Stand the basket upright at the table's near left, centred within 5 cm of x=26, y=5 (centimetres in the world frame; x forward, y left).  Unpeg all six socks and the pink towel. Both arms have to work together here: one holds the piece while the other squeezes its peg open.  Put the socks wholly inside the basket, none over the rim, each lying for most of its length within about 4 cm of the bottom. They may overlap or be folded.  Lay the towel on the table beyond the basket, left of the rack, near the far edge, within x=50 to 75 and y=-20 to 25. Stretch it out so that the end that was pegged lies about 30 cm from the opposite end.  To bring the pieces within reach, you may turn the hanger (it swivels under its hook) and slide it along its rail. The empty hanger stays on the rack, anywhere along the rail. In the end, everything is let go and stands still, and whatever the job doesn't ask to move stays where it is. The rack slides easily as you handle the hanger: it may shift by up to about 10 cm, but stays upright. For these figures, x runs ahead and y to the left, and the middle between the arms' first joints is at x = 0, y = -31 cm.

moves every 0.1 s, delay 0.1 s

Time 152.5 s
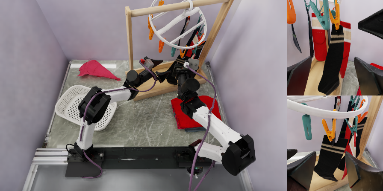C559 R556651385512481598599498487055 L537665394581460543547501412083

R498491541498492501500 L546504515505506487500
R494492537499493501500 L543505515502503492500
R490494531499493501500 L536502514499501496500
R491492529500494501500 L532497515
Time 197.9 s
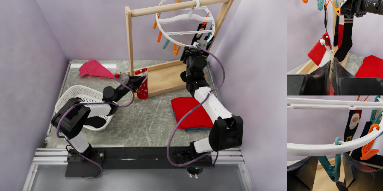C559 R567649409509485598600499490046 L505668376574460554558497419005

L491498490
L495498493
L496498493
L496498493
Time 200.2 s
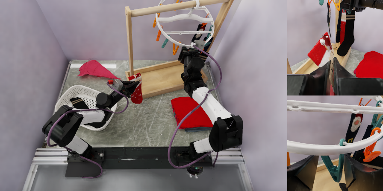C559 R562647408510482598599499489046 L496672368571463559563498423005

R498502498504513499500 L440529476492468508496
R516504501502512499500 L436530497490473507496
R522504502501510500500 L435531512488479505496
R517505501500506500500 L436528524488487503496
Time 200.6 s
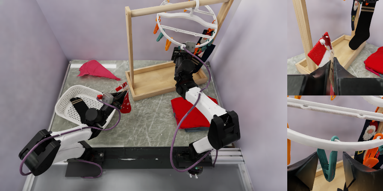C559 R556646407516477596599498484046 L481676358558467574578498438005

R513507502499504500500 L438527527488493502496
R510509502498503500500 L448528522487500499496
R508509502498503499500 L457526516488505497496
R508510502498503499500 L464531512487506494496
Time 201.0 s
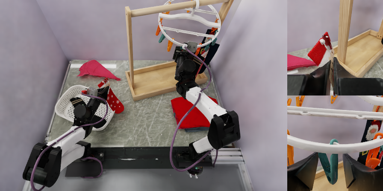C559 R558644407519475595598499480046 L453682369540475588591495458005

R508510502498503499500 L467534510486506492496
R506511499498502499500 L469536508487503491496
R503510495 L468535507488501491496
R497509484 L468536507489499491496
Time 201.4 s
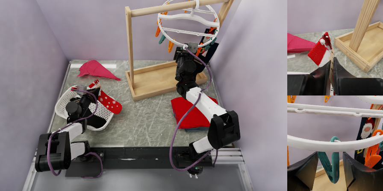C559 R560647407521476595598498478046 L438694374535488593591483463005

R494506472 L465535507490497491496
R495501460 L464531506492495491496
R493494452504498502500 L464527506493495491496
R506488454504493503500 L463521505495494491496
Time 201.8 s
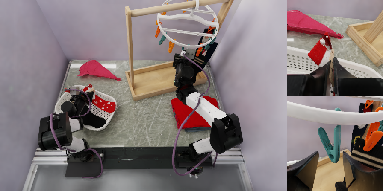C559 R559653400521480596597495478046 L425709376527500596592469474005

R519488459503489502500 L462518506497494492496
R533487467500482502500 L463513508498494493496
R540491474498475501500 L464510510499494494496
R534498479495469501506 L473504509501496496496
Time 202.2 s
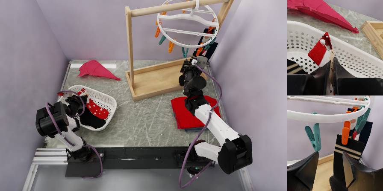C559 R569647387517474595598498482046 L412719376517508598590458488005

R522507482492464500506 L481501508501498497496
R500514489490465501506 L490497507
R487516492490467502500 L496493507503501499496
R476511494493474503500 L498493506503502500496
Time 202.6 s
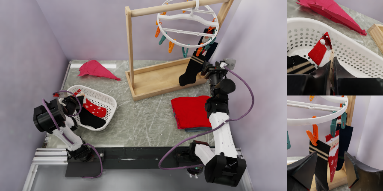C559 R588645382502476597600497497052 L406722377513509599589455493005

R475505495495480503500 L499494506503502500496
R480502497497487503500 L499494506503502500496
R486501498497492503500 L498495506
R490499498498495503500 L498495505
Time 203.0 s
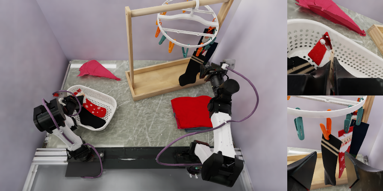C559 R583647381486479597599498514052 L406722377514508599589455492005

R493499499498496503500 L499496503
R495498499499497502500 L500497501
R497496499
R498494499
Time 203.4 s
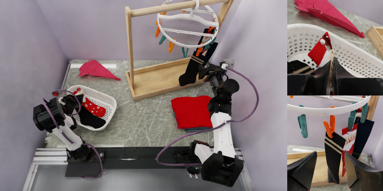C559 R582648381483481597599500517052 L406720378514506599589455490005

R500494499
R500494499
R501496500
R501497500
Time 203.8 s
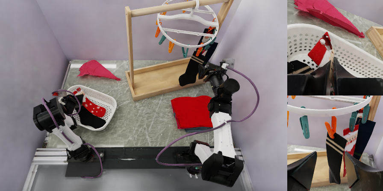C559 R581647380482481597598501518052 L406720378515506599589455490005

R501497500
hold
hold
hold
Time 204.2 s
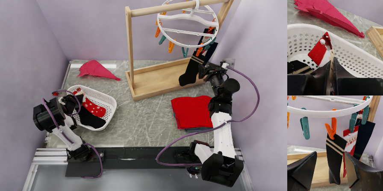C559 R581647380482481597598501518052 L406720378515506599589455490005

hold
R501501506500495500500 L500500500499500500520
R502501512500489500500 L500500500499500500520
R501503525500476500500 L500500500499500500518
R500501533502466500500
R491501536502462500500 L497497496498498501500
